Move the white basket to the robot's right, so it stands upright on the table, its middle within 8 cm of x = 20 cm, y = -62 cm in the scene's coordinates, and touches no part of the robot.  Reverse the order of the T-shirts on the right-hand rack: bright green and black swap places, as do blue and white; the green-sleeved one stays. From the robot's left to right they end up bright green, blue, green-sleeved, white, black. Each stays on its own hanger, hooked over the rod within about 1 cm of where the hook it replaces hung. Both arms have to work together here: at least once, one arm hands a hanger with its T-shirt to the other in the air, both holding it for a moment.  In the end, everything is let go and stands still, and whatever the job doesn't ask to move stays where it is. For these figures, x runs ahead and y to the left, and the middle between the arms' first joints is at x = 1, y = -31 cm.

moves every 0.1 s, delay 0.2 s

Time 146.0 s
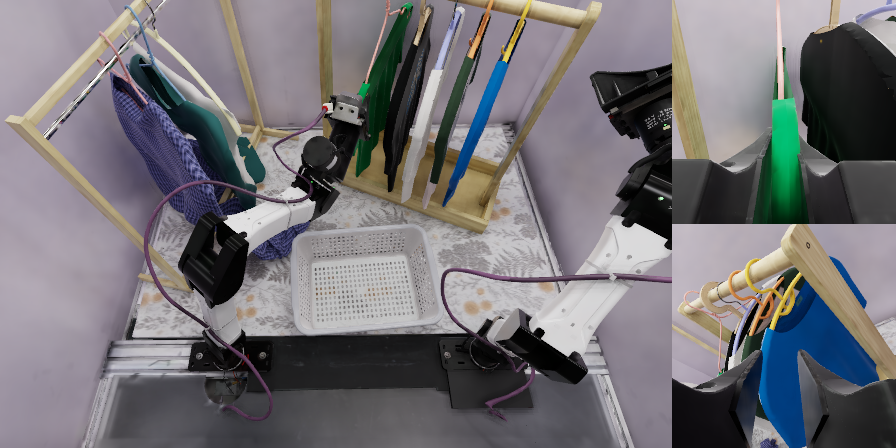C559 R604594374501494600576565503030 L514634415531456584593497464014

L502507501
hold
hold
hold
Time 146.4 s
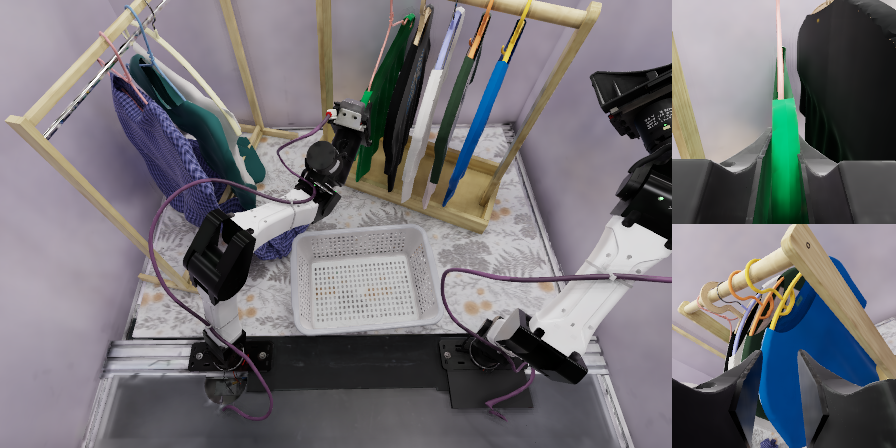C559 R604594374501494600576565503030 L515639415533458585593498463014

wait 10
L500501500499500500523
L500502500499500500523
L500502500499500500522
hold
hold
hold
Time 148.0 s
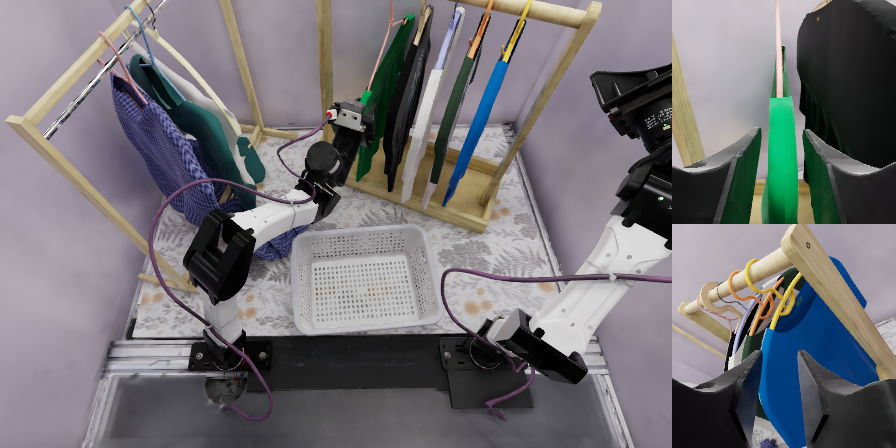C559 R604594374501494600576565503030 L515639415533458585593498463036

hold
L496504493
L492507486
L487512474500499500500
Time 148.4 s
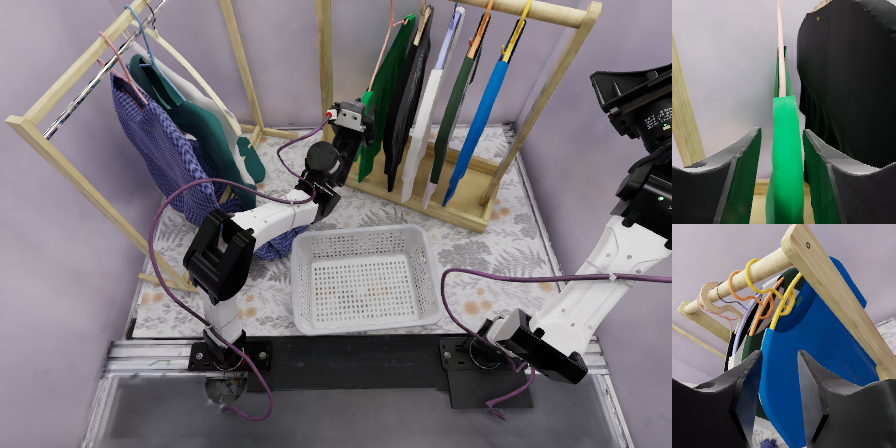C559 R604594374501494600576565503030 L515640415533459585593498463036

L482505464502499498500
L483493468505498496500
L482489466506498495500
L481492466506497495500
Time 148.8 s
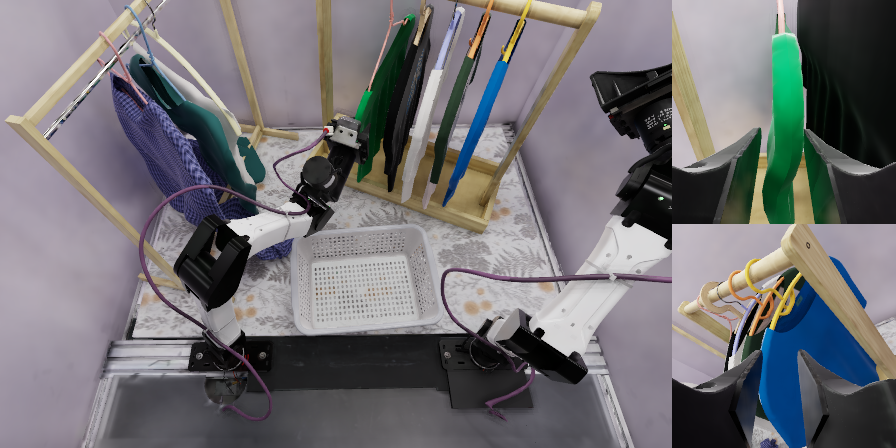C559 R604594374501494600576565503030 L512650409535465587593500463036

L481499470504497496500
L478501470504495497505
L476500469504494496505
L477501471504494497500
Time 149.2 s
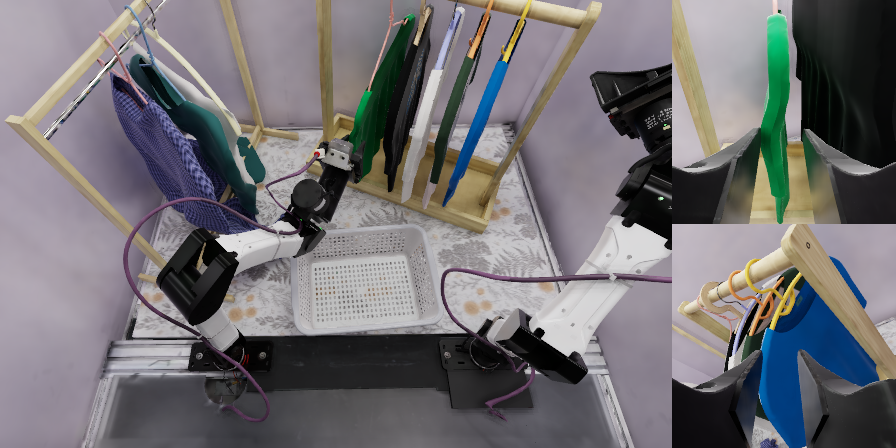C559 R604594374501494600576565503030 L508652398535463586593500462037

L492496470503494498500
L508490469502494498500
L511490476501494499500
L515491482500495500500
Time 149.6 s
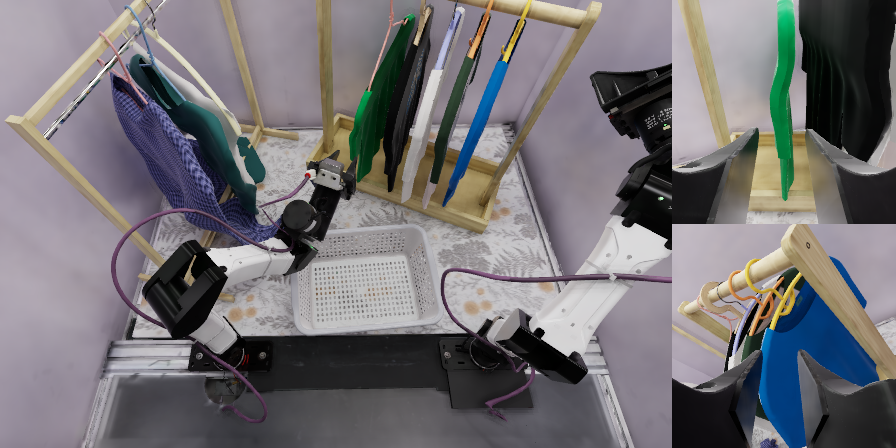C559 R604594374501494600576565503030 L506654389532462587594500465040

L512488492500494499500
L512486497500494499500
L517485497500496499500
L516492499499497501500
